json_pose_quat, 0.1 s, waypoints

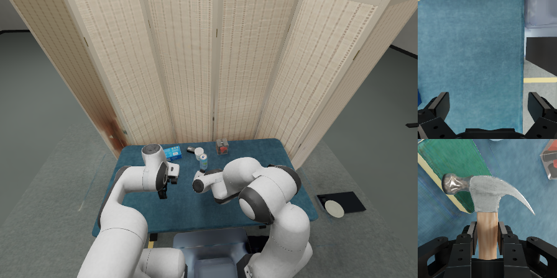R 496 -31 88, 55 -33 -77, 63 -45 64, 22. L 328 243 297, -2 0 -100, -100 2 2, 85. Camera -87 42 1128, 68 -3 -73, -4 -100 1
{"right": {"position": [0.496, -0.031, 0.088], "rotation": [0.290, 0.832, 0.439, 0.176], "gripper": 0.022}, "left": {"position": [0.328, 0.243, 0.297], "rotation": [0.009, 0.701, -0.713, -0.006], "gripper": 0.085}}

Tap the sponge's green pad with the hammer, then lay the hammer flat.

{"right": {"position": [0.503, -0.028, 0.101], "rotation": [0.404, 0.784, 0.398, 0.252], "gripper": 0.000}}
